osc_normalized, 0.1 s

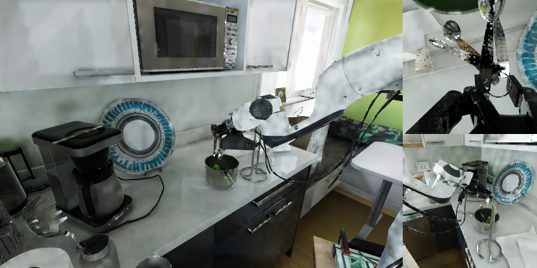R 615 -286 251, 62 -57 -53, 74 64 17, 37. Camera 320 515 574, 40 -84 -36, -90 -43 0

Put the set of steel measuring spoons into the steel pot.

[-0.001, 0.001, -0.002, 0.000, 0.000, 0.000, 1.00]
